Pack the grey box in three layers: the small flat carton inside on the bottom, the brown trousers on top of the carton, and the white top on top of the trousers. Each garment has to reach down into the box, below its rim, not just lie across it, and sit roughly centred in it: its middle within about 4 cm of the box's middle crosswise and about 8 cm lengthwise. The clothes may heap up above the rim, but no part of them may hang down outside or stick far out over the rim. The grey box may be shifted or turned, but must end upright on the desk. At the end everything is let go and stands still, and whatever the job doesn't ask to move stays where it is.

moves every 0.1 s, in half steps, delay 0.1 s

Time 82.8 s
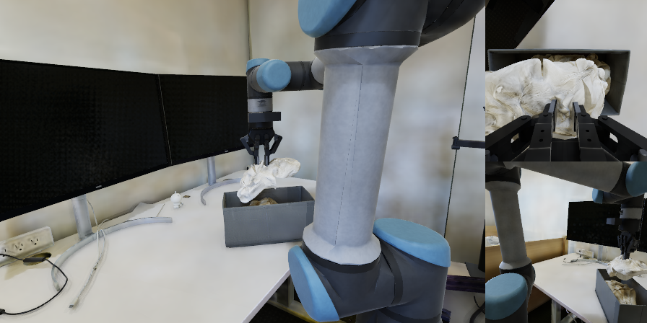C513 R515552453500600500400500490018

R500542500
R500542500
R500540502
R500538502
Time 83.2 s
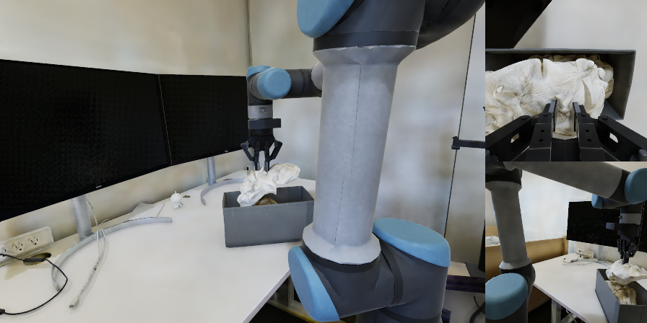C513 R515557453500600500401500490018

R500528502
R500526502
R500524502
R500524502
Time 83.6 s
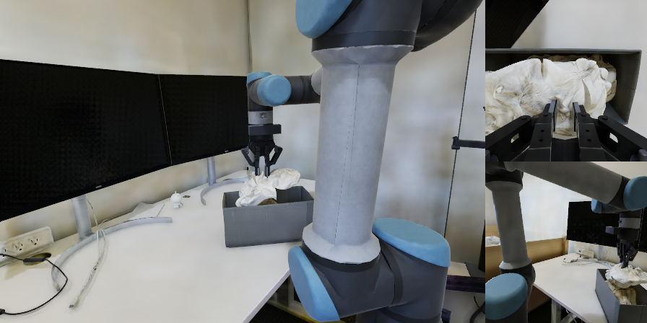C513 R515561453500600500401500490018

R500524502
R500522502
R500520502
R500518502
